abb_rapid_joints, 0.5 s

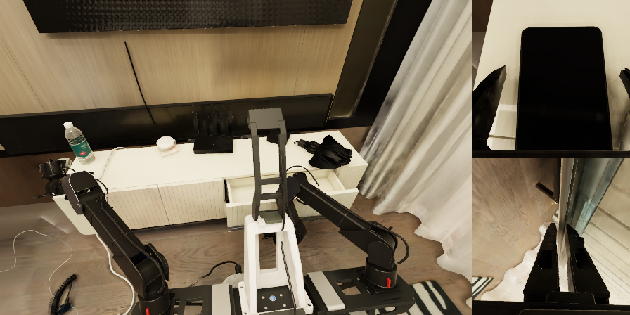R joints 42 154 -41 -83 -68 -67, 286 -183 128, 68 -46 -57, 65 1 76, 6. L joints 46 150 -135 -6 -42 3, 500 758 311, 80 11 -59, 13 -99 -1, 100. Camera -294 131 1066, 75 -8 -65, -11 -99 0
T_ROB_R: MoveAbsJ [41.9,154.2,-41.4,-83.3,-68.3,-67.4], vmax, fine, tool0;
T_ROB_R: g_MoveTo 5.6;
T_ROB_L: MoveAbsJ [45.8,150.0,-135.0,-5.7,-42.4,3.2], vmax, fine, tool0;
T_ROB_L: g_MoveTo 99.8;

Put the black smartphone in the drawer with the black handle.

T_ROB_R: MoveAbsJ [47.2,157.6,-36.0,-83.3,-73.5,-59.0], vmax, fine, tool0;
T_ROB_R: g_MoveTo 0.0;
T_ROB_L: MoveAbsJ [44.9,152.2,-135.5,-7.3,-41.6,3.1], vmax, fine, tool0;
T_ROB_L: g_MoveTo 96.9;
